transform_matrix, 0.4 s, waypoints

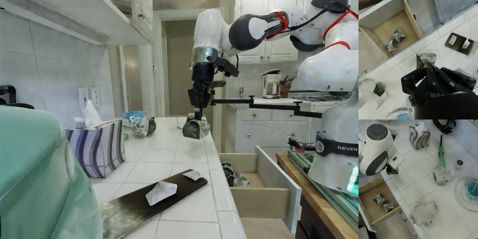R 429 -35 335, 11 19 -98, 47 86 22, 2. Camera 428 550 450, 11 -97 -21, -99 -11 -2
matrix: -0.877 0.468 0.110 0.429 0.481 0.856 0.190 -0.035 -0.005 0.219 -0.976 0.335; gripper: 0.002

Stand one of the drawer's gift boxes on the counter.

matrix: -0.783 0.607 0.138 0.498 0.622 0.765 0.166 0.003 -0.005 0.216 -0.976 0.323; gripper: 0.000
